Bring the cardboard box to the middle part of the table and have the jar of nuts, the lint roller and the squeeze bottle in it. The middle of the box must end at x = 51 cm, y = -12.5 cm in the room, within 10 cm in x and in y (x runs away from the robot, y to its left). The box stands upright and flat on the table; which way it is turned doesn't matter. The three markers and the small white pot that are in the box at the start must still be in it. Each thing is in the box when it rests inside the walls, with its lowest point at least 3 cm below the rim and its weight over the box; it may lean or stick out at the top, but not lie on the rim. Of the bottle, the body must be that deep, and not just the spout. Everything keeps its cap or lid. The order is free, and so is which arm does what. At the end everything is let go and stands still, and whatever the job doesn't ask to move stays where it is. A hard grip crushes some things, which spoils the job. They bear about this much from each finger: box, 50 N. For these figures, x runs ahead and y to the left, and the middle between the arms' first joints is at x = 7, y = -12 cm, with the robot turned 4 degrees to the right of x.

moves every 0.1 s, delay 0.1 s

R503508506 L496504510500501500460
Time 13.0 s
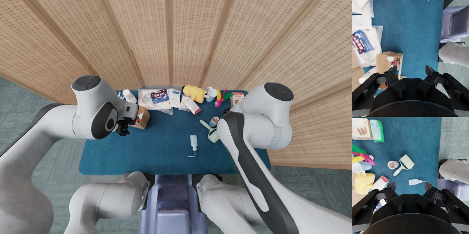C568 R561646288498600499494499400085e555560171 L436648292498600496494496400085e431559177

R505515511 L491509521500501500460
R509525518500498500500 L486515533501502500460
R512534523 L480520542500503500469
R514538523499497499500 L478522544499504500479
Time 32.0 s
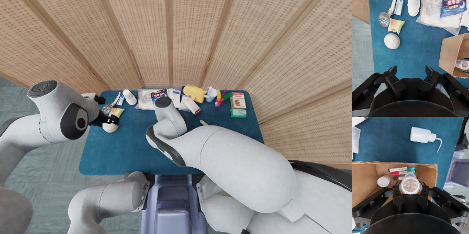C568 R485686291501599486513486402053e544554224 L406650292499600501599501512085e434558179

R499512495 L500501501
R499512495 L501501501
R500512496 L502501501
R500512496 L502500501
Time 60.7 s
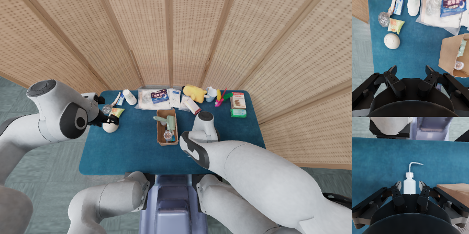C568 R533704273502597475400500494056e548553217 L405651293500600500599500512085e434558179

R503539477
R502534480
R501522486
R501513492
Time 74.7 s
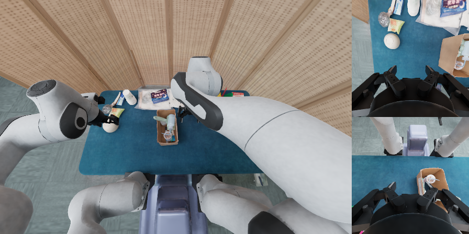C568 R518654298498588452400497499085e551553222 L405651293500600500599500512085e434558179

R519499492503499497500
R520499492503499497500
R520499492502499496500
R518499492502499496500
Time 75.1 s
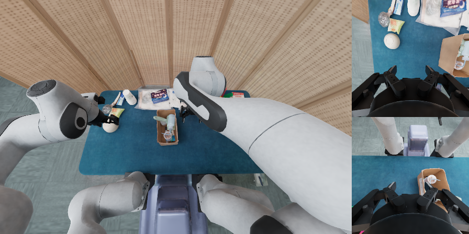C568 R521652298497588453400497500085e552553220 L405651293500600500599500512085e434558179

R515500493502498496500
R513501493502498496500
R511502493502498496500
R511502494502499497500
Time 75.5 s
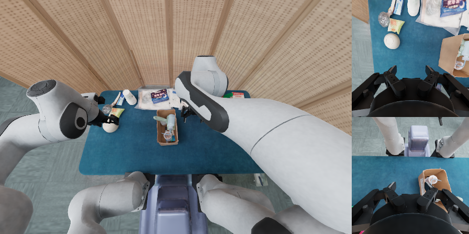C568 R522652297498588453400497499085e552553219 L405651293500600500599500512085e434558179

R511502494502499497500
R510502494502499497500
R509502494502499497500
R506502496502499498500
R503501499
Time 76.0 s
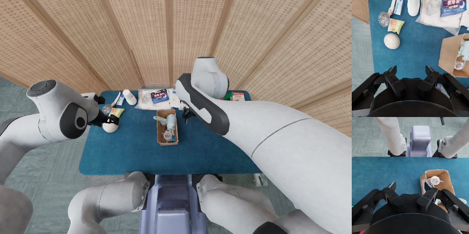C568 R525652296500588453400499498085e552552218 L405651293500600500599500512085e434558179

R500502502
R499502503
R498502504
R498502503
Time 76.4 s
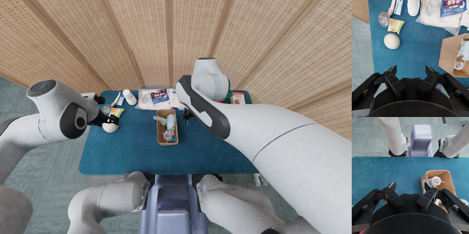C568 R526652295501589454400500498085e552552216 L405651293500600500599500512085e434558179

R499501502
R499501501
hold
hold
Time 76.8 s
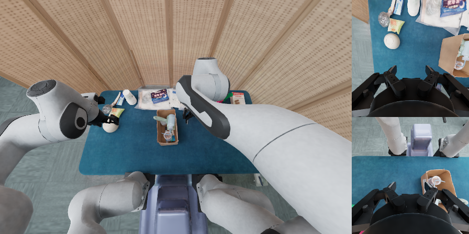C568 R525652296501589455400500498085e552552216 L405651293500600500599500512085e434558179

hold
hold
hold
hold
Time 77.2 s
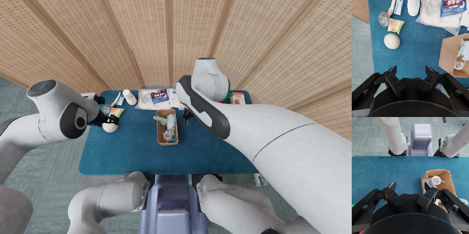C568 R525652296501589455400500498085e552552216 L405651293500600500599500512085e434558179

hold
hold
hold
hold
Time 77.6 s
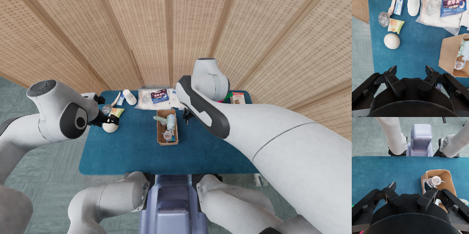C568 R525653296501589454400500498085e552552217 L405651293500600500599500512085e434558179

hold
hold
hold
hold
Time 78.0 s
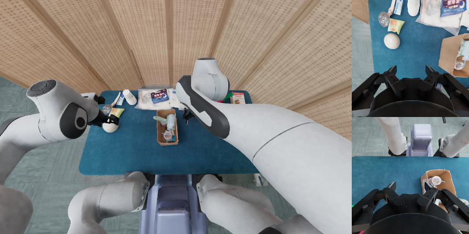C568 R525653296501589454400500498085e552552217 L405651293500600500599500512085e434558179

done
